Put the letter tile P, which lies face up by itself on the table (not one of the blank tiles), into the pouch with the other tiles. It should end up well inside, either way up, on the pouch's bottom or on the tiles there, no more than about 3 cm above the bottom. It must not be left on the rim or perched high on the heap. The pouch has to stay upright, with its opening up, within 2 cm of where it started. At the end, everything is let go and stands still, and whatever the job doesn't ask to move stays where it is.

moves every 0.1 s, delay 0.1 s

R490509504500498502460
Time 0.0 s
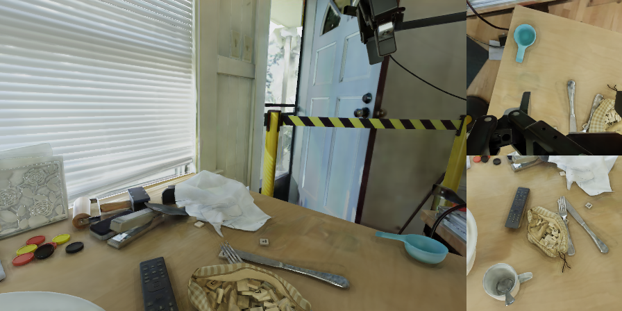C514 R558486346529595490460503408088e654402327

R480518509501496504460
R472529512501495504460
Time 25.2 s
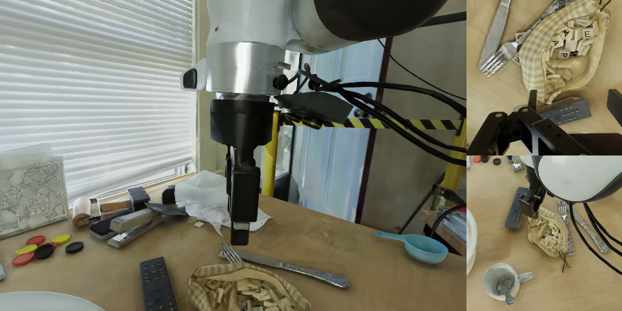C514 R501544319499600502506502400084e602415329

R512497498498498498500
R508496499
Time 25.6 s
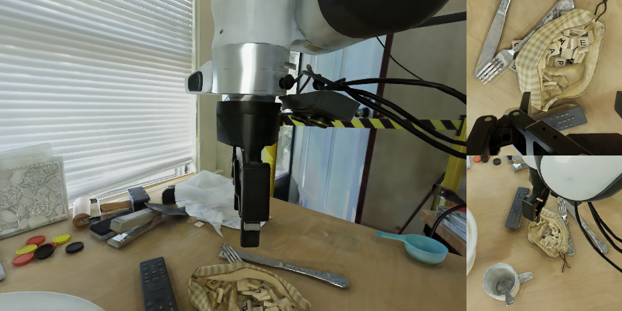C514 R504544318501600500507500400087e603414330

R501498500
hold
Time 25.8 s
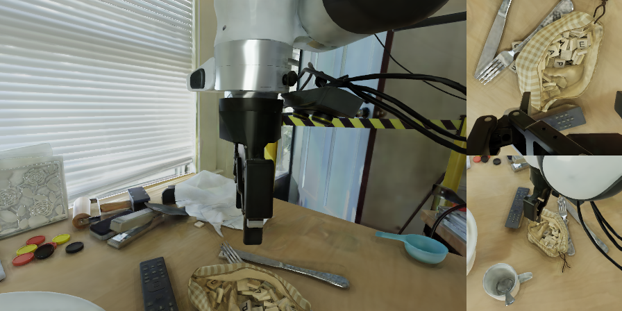C514 R504543318501600500507500400087e604414330

hold
hold
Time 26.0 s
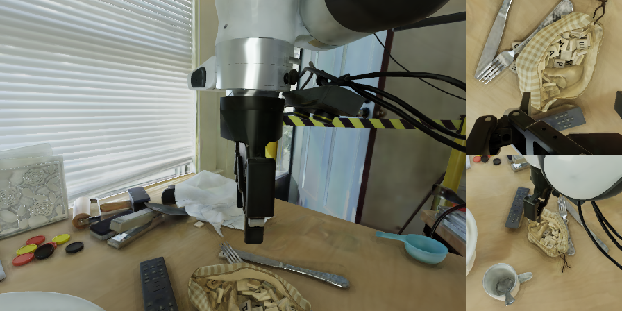C514 R504543318501600500508500400087e604414330

hold
hold
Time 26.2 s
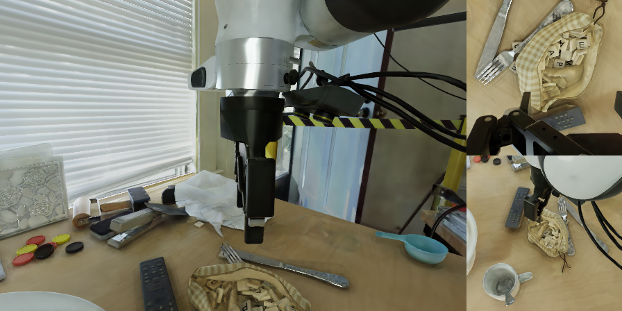C514 R504543318501600500508500400087e604414330

hold
hold
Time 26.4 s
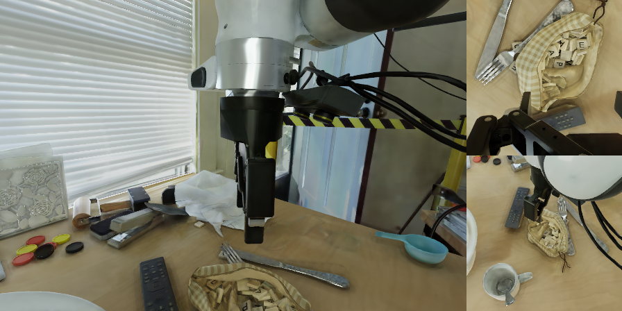C514 R504543318501600500508500400087e604414330

hold
hold
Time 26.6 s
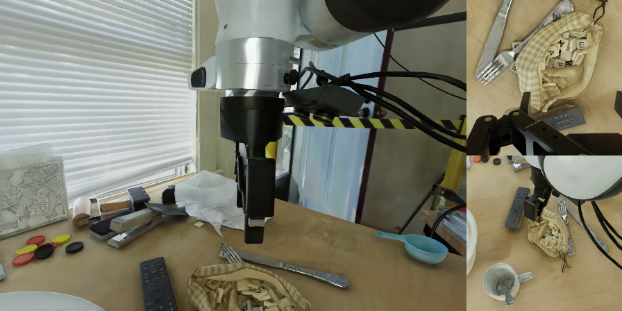C514 R504543318501600500508500400087e604414330

hold
hold
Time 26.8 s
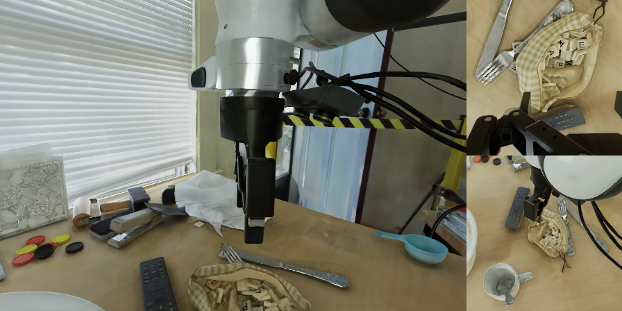C514 R504543318501600500508500400087e604414330

hold
hold
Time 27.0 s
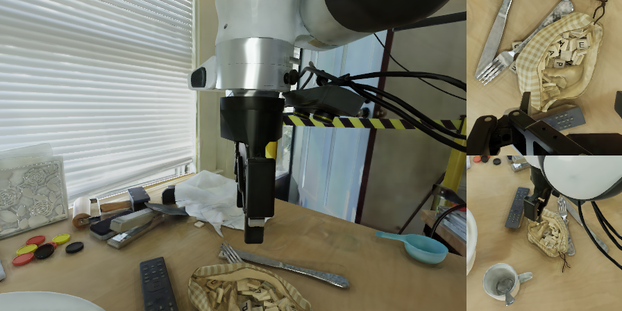C514 R504543318501600500508500400087e604414330

hold
hold
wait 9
done
